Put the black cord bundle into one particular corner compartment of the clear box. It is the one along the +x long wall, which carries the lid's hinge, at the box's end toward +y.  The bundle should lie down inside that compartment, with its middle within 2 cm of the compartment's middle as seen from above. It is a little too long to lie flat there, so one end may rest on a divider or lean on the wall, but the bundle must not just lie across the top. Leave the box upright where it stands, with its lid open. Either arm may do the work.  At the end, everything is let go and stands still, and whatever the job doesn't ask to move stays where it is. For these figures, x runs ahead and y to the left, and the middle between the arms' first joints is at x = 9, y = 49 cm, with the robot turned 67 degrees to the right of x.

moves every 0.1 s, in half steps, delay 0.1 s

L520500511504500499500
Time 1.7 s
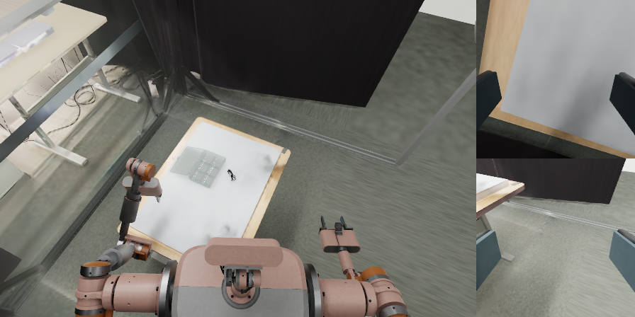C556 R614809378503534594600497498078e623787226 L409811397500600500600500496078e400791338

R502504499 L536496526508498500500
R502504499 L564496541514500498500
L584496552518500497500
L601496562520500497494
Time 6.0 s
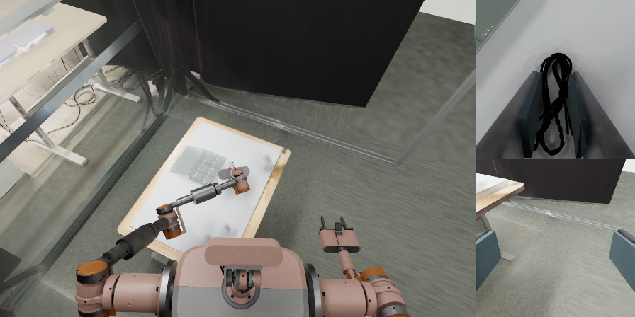C556 R614809378503535594600497498078e623787226 L501831446490587549598500518018e441762362

L500500500500500500484
hold
L498478499
L494458500498498499490
L471434499490488494490
L446418498485478489490e480490511
L418420497476468486490e469486516
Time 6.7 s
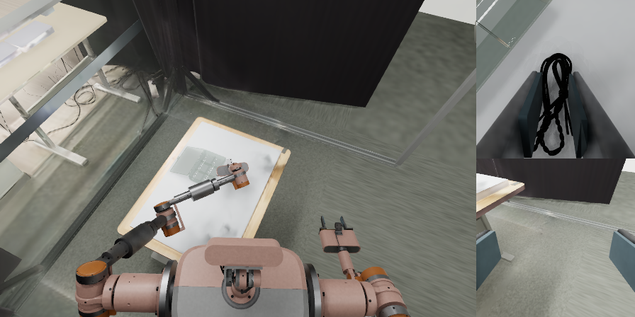C556 R614809378503535594600497498078e623787226 L498822445490589544597499523018e438760364

L401432495468458481490
L385458495464452481490
L379482495461448479490
L391500493468456481490e434472524
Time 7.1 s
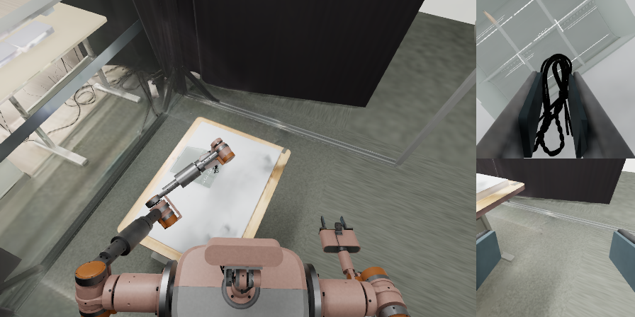C556 R614809378503535594600497498078e623787226 L478811444492598520586496552018e431756368

L404510496473464484490e435476519
L429516498483478490490
L454516500490486494490
L479510499496494499490
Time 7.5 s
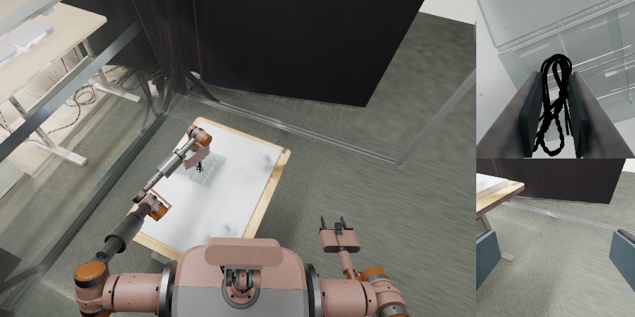C556 R614809378503535594600497498078e623787226 L460813443499600502572499570018e421753371

L494504500
hold
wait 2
L501522498500496500490
L505544495500492500490
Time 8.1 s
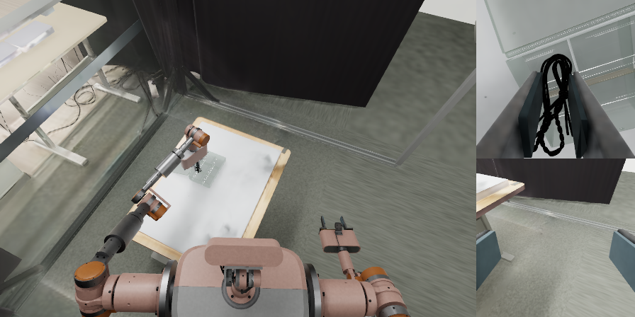C556 R614809378503535594600497498078e623787226 L458814443499600501570500571018e420753371

L503552495
L501550496
L499540498
L499532498e490496503
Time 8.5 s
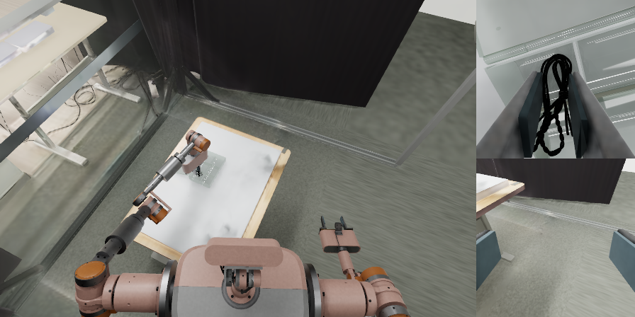C556 R614809378503535594600497498078e623787226 L458823442499600501567500574018e420756370

L499516498500500500514e483494505
L498506494500500500508
L493500498
hold
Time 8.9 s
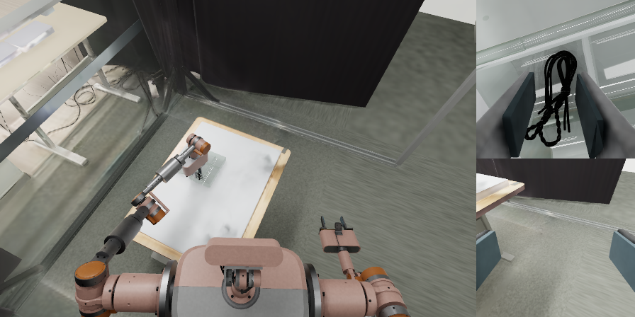C556 R614809378503535594600497498078e623787226 L459827442499600501567500574027e419756370

hold
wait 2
L500482500
L500462500
L502440501
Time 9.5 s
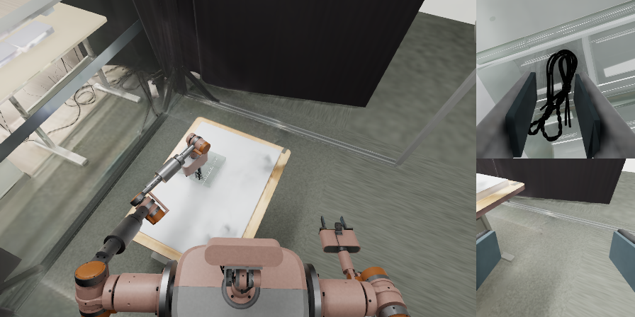C556 R614809378503535594600497498078e623787226 L459825441499600500568500574026e418756370

L501426502
L500422494500500500535
L496426485500500500535
L498446484502502499517e475486507
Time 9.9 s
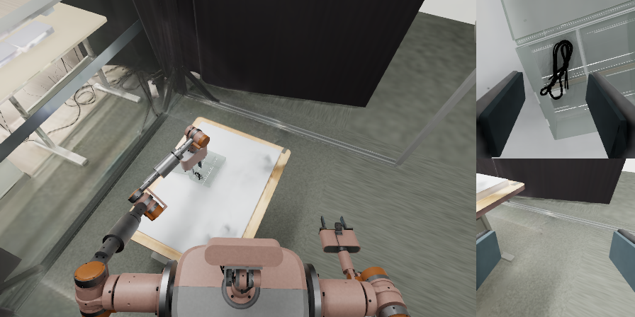C556 R614809378503535594600497498078e623787226 L459811440499600500567501574052e416752372

L497464488e479488506
L497482495
L500494500
hold
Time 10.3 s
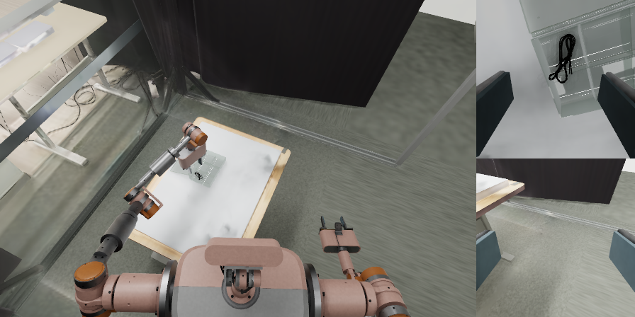C556 R614809378503535594600497498078e623787226 L458805438500600501568500573061e413751372

hold
hold
hold
hold
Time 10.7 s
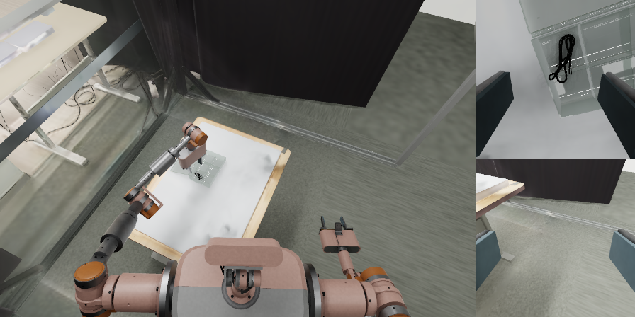C556 R614809378503535594600497498078e623787226 L458805438500600501568500573061e413751372

hold
hold
hold
hold
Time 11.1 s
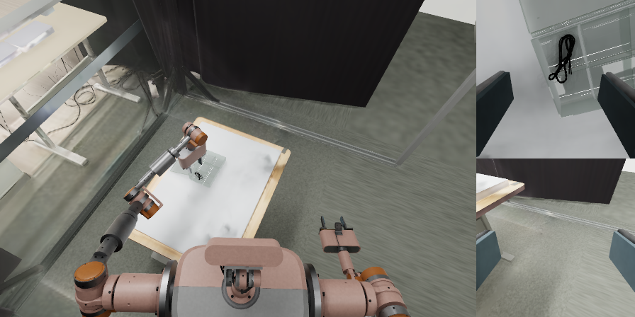C556 R614809378503535594600497498078e623787226 L458805438500600501568500573061e413751372

hold
hold
hold
hold
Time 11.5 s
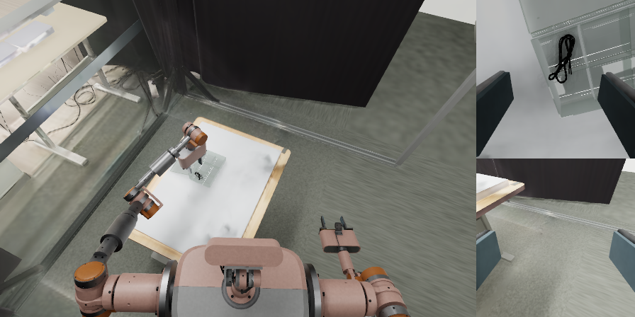C556 R614809378503535594600497498078e623787226 L458805438500600501568500573061e413751372

done
